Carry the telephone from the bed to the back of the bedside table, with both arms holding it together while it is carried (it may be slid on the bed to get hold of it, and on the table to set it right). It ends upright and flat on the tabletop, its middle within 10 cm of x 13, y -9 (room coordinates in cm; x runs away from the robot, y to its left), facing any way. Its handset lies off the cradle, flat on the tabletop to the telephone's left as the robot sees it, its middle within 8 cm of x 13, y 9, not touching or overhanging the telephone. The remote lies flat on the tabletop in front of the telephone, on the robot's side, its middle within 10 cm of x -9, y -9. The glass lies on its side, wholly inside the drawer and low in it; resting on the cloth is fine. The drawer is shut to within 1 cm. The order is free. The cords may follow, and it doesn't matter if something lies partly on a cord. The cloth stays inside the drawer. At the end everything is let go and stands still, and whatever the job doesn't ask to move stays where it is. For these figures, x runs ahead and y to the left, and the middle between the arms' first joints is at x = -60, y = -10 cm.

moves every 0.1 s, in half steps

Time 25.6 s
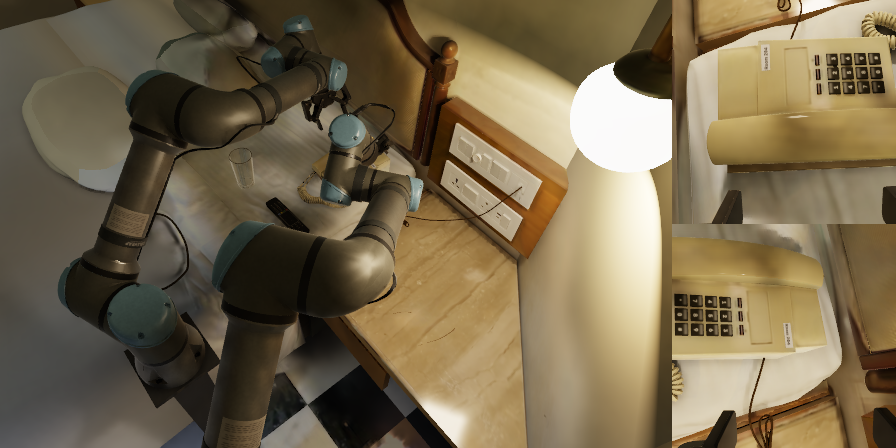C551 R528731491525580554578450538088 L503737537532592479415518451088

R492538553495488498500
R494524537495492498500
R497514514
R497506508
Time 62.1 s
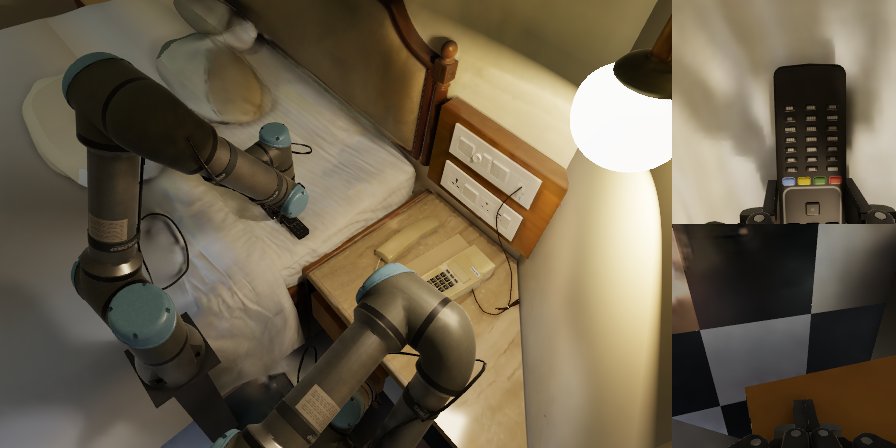C551 R523823368521585548440472575000 L465769471500600500578500563042

R519514514505502496500
R516514513505502496500
R509508507
R504504500
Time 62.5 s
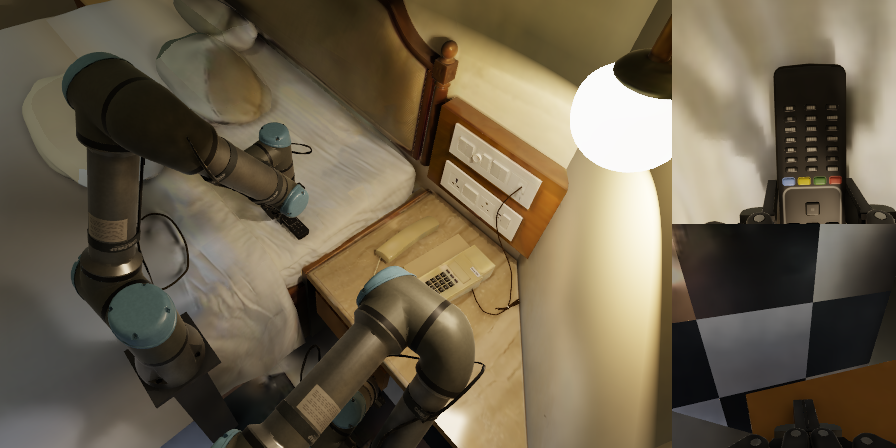C551 R526825370523583550440471575000 L465769471500600500578500563042

R499500498
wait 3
R499500492499504507500 L500484500
R499500483498508512500 L500468500
R501496462494518527500 L507446495
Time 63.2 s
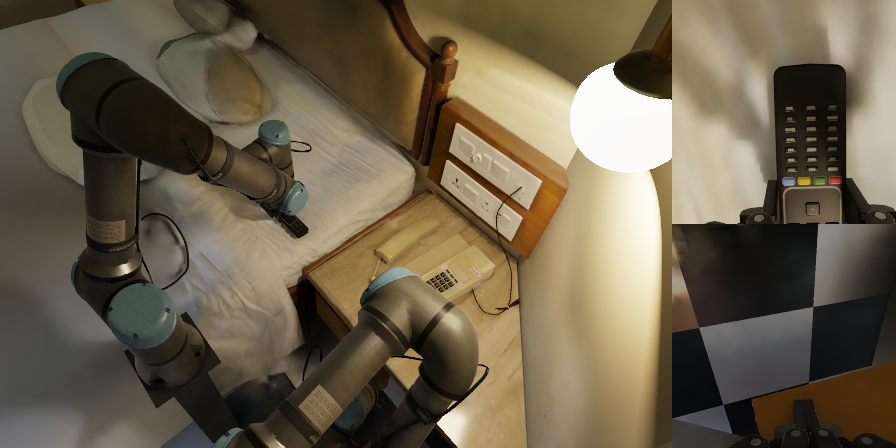C551 R525825368520585549444469577000 L465766471500600500578500563042

R504492448492526536500 L511436491
R505486437488534549500 L530448468
R504486433488536549500 L543470449
R503486442490530543500 L570492415
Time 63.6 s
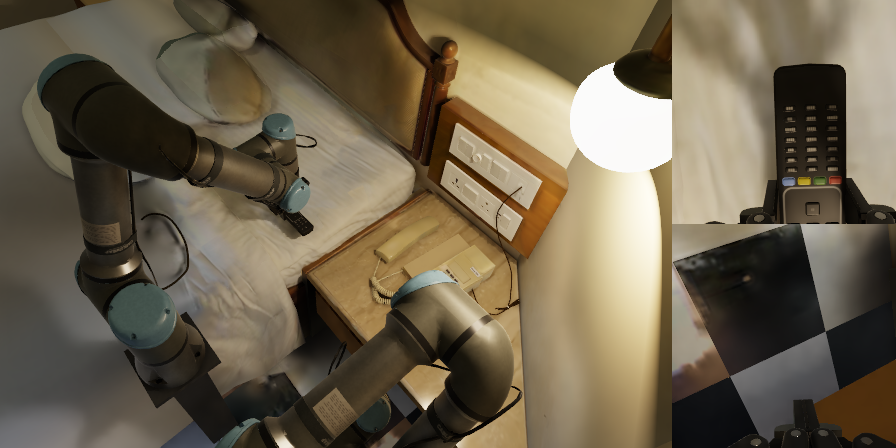C551 R526823358506591541467463587000 L469759466500600500578500563042

R501490452494526535500 L584496396
R503494471495516524500 L597498382
R502496480496512515500 L596498380
R502496490498504505500 L598500379
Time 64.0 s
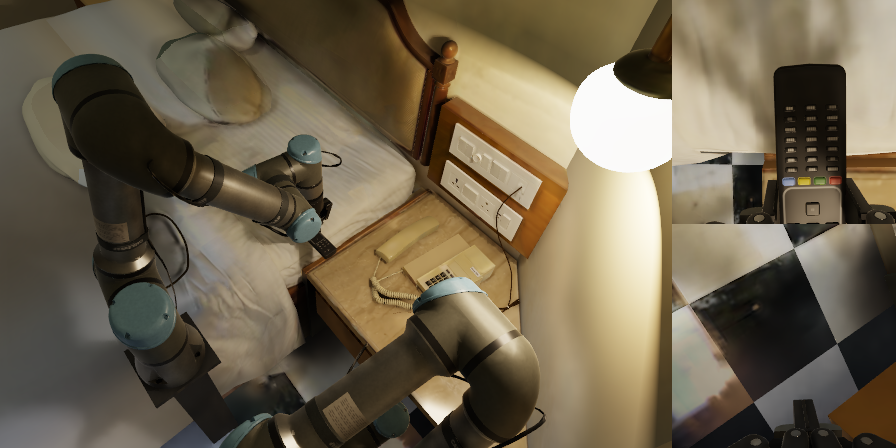C551 R526822351495593537485463592000 L487758444500600500578500563042

R500496496 L598500379
L596508380
L595514381
L593528382
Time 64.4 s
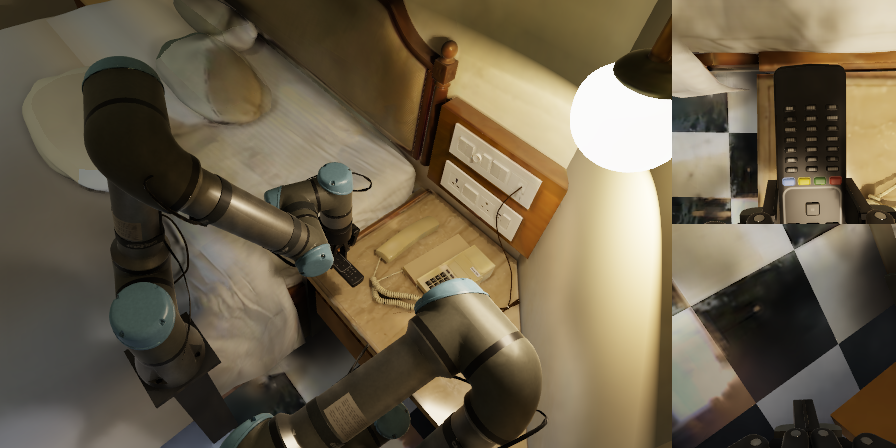C551 R526822350494593537486463592000 L504760423500600500578500563042

L593538382
L594546383
L594548385
L587546393
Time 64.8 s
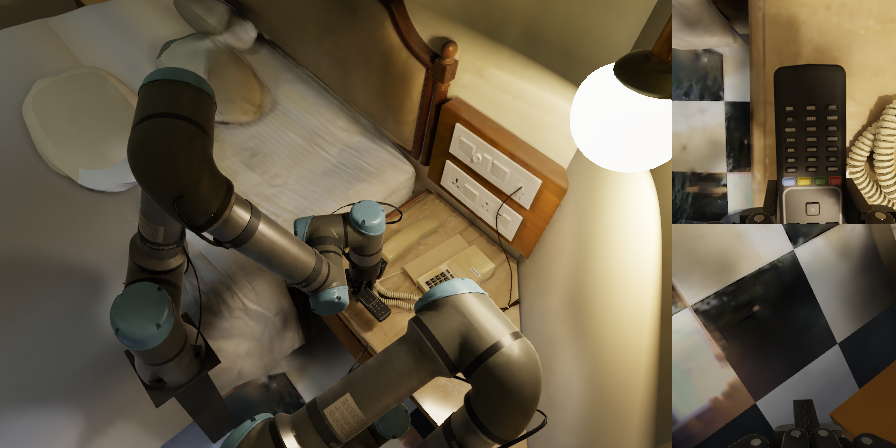C551 R526822351495593537486463592000 L520768402500600500578500563042

L581542400
L560540426
L542542447
L521548473
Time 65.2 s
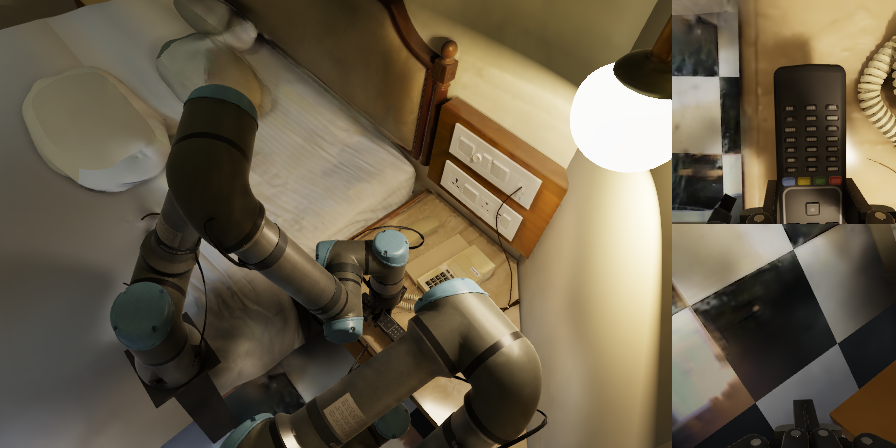C551 R526822351495593537486463592000 L530774390500600500578500563042

L513554484
L505546496
L503538497
L503520497500502500524
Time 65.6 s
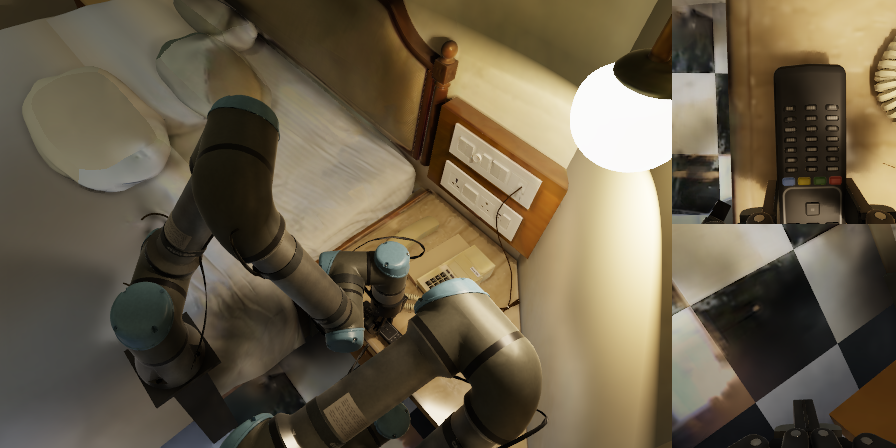C551 R526822351495593537486463592000 L531783389500600500578500563042

L501510497500502500524
L501500497500502500524
L502500499500500500518
L502500499500500500505
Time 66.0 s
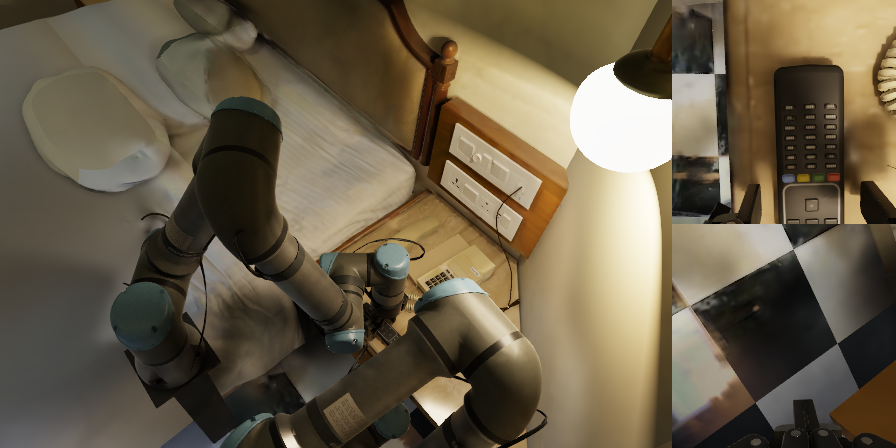C551 R526822351495593537486463592000 L531784388500600500578500562066

hold
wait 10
L497488499
L497478499
L493444499
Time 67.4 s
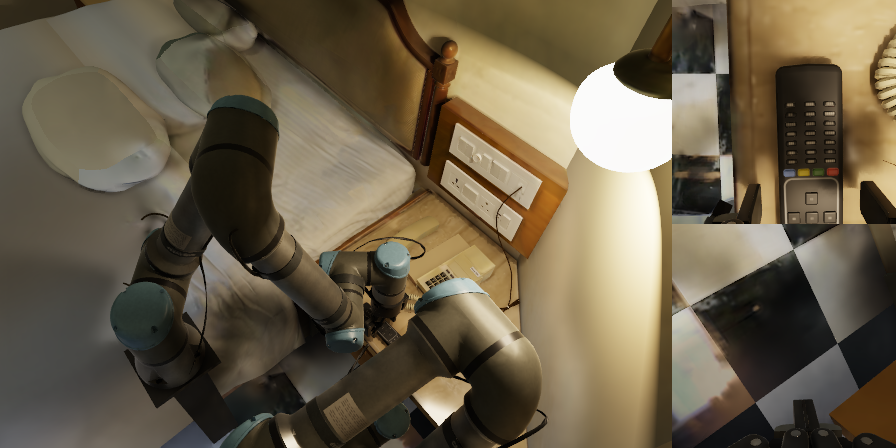C551 R526822351495593537486463592000 L531781388500600500578500562066

L489422500
L486398502
L486396502
L487406501
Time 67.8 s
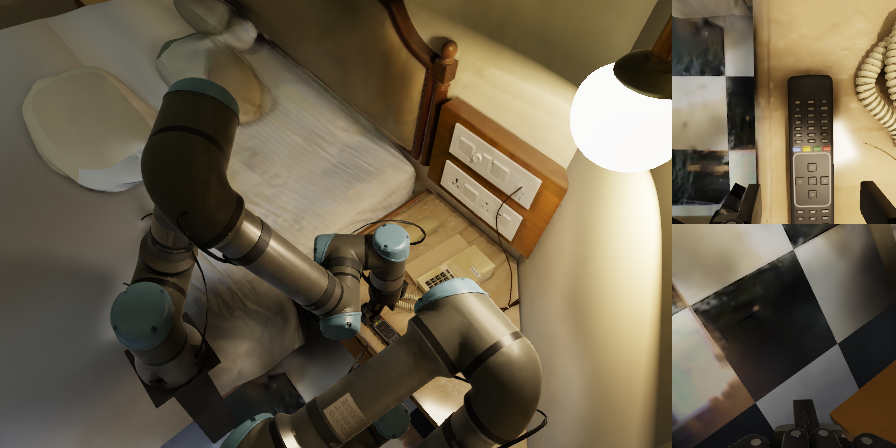C551 R526822351495593537486463592000 L529765388500600500578500562066

L491422499
L496448500
L496464502
L498484501
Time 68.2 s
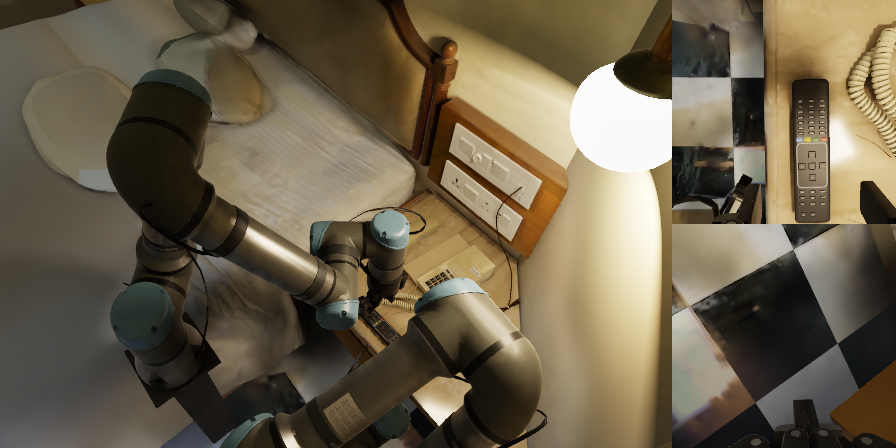C551 R526822351495593537486463592000 L527756388500600500578500562066

L501490502
hold
hold
hold
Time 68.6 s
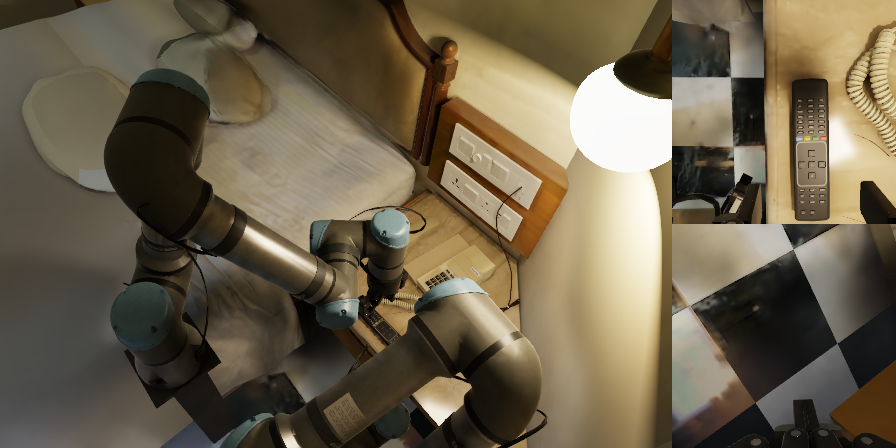C551 R526822351495593537486463592000 L527755388500600500578500562066

hold
hold
hold
hold
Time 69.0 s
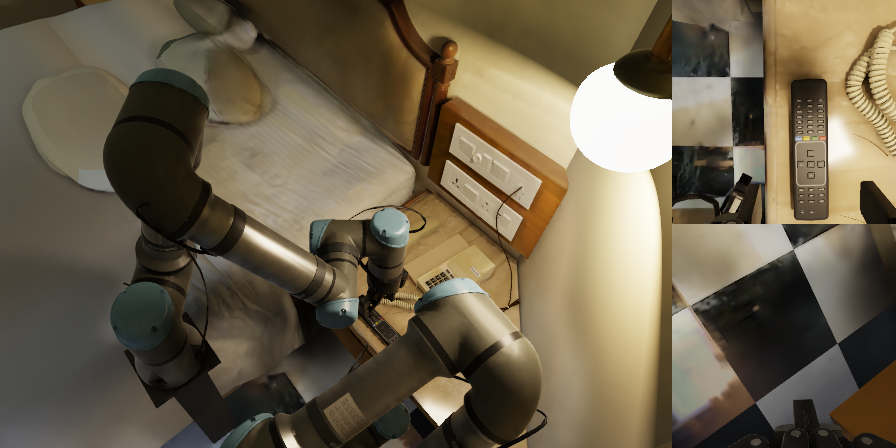C551 R526822351495593537486463592000 L527755388500600500578500562066

hold
hold
hold
hold
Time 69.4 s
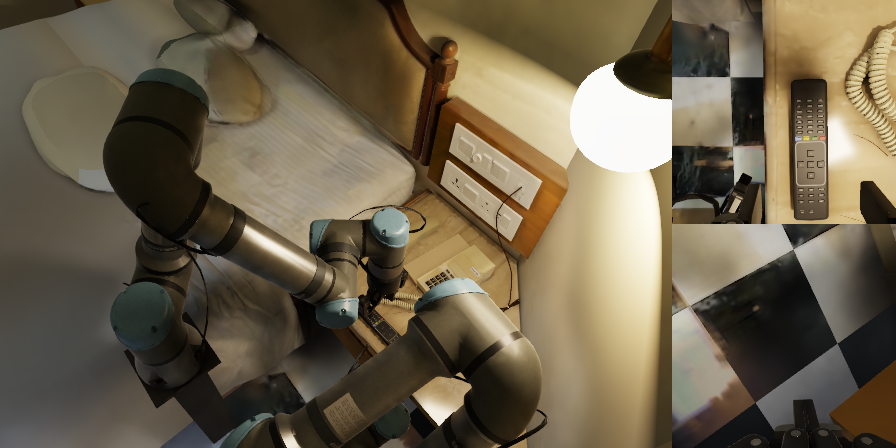C551 R526822351495593537486463592000 L528755388500600500578500562066

done
